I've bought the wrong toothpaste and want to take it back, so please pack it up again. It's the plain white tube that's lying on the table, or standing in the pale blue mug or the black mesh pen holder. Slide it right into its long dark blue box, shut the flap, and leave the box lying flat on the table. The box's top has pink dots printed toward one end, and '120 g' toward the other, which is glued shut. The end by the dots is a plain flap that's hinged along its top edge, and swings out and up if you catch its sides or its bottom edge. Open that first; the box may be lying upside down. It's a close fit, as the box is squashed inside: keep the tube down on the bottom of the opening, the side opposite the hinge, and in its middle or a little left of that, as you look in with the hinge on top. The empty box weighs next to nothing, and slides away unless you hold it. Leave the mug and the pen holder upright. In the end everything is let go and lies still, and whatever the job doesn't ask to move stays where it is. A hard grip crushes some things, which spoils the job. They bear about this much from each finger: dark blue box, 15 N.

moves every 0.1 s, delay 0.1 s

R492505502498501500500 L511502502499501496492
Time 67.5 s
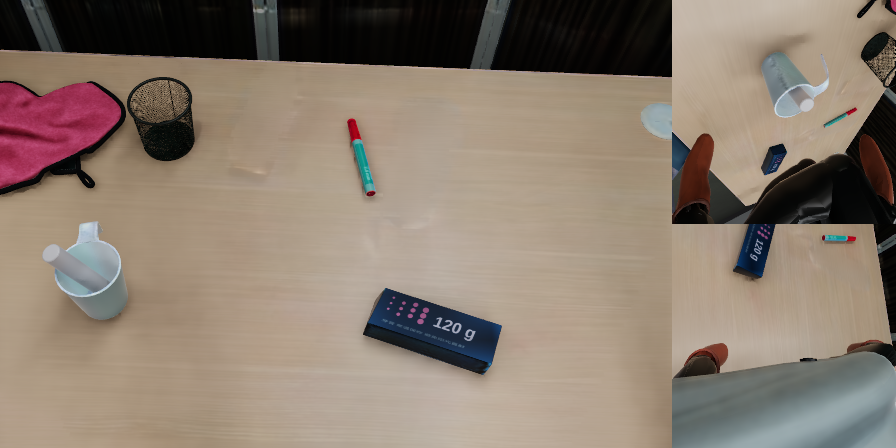C558 R602657328452576544511455589099e619586252 L396660335552577536502457590104e381582260

R484509504497502500500 L522504505497501491492
R476512506496502501500 L532505507496502488492
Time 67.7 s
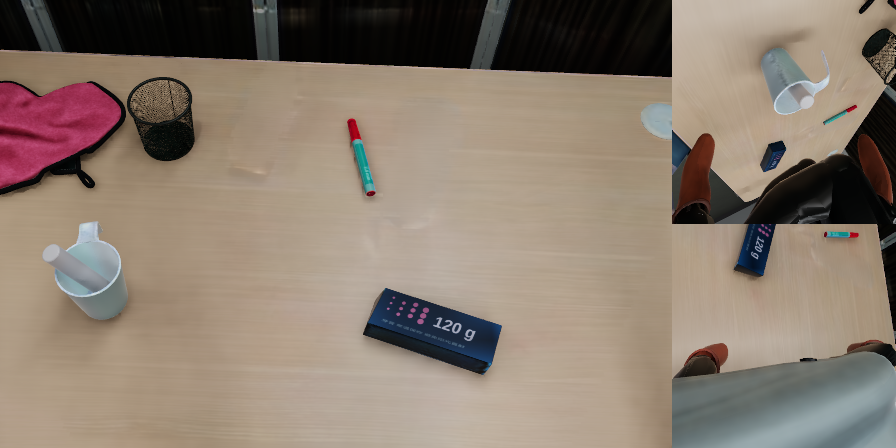C558 R600659328453577543511457590099e619586252 L399661335556576535501458591101e381582260

R474513506495502501500 L535505508495502487495
R477511505495501502500 L530505506496501489500
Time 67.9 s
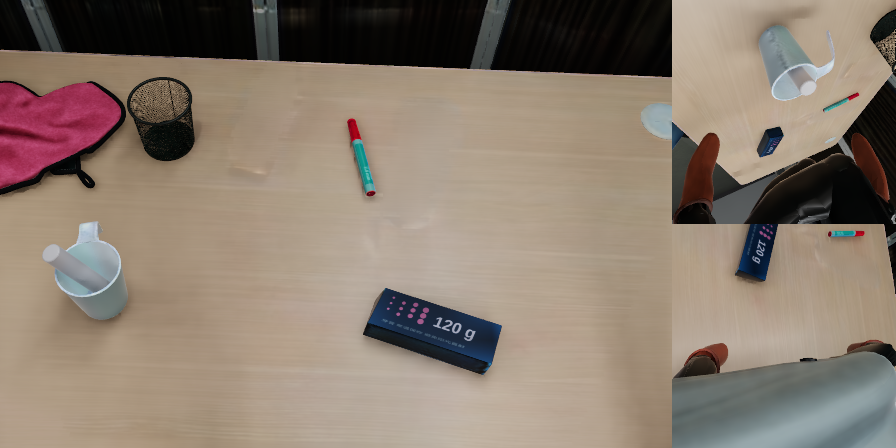C558 R595661329454579541512460591099e619588254 L405662337563571532498461592094e381583262

R478511506496502501495 L530505506496501489496
R477513506495503500495 L533506507496502487495
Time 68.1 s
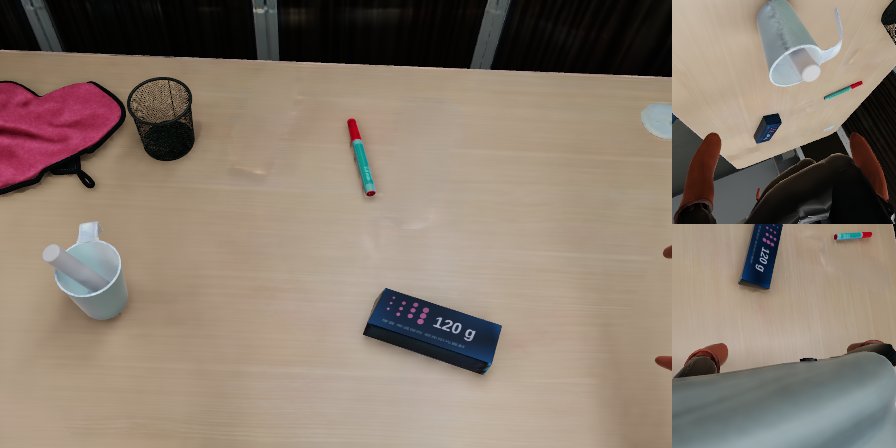C558 R590664330455581539514464592099e618591255 L413663338570566529495465593091e381584264

R476511505496502502500 L531504507497502489500
R478511506496502502500 L530505506496502489495
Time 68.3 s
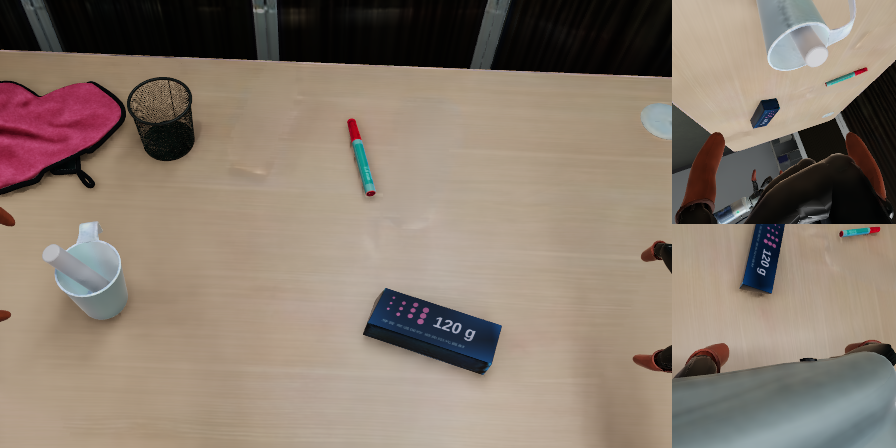C558 R586667331455581537515466593097e618593257 L418664339574562526494467594089e382585266

R476513506495502501500 L534505507495502487495
R477511506496502501500 L530505507496502489500
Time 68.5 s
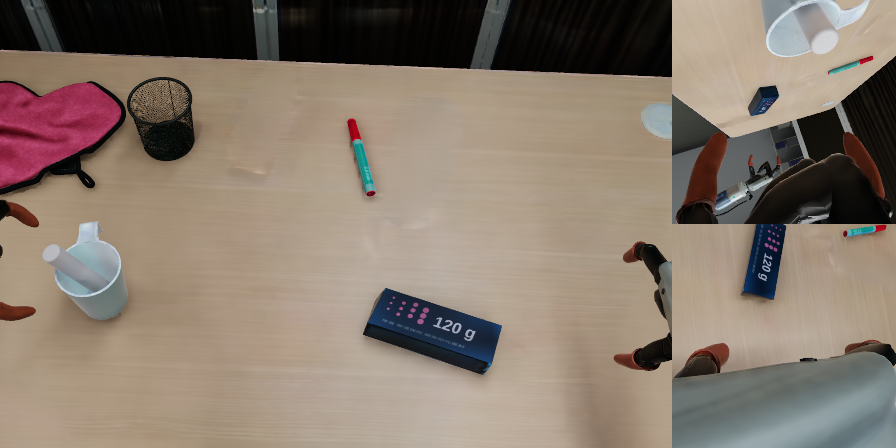C558 R580670332456583534517470594097e617597259 L426665341581554523492471596084e383587268

R477511506496502502500 L531505507496501489496
R475512506495502501500 L533506507496501488495
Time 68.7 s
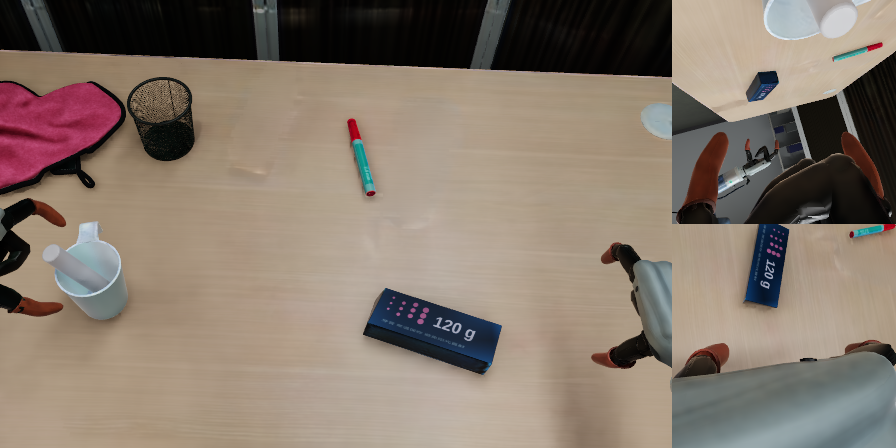C558 R577672333456584533518472594097e615599260 L430665342584550521491474596082e383588270

R477511505496502501500 L531504506496502489500
R477511506496502502494 L530505506496502489495
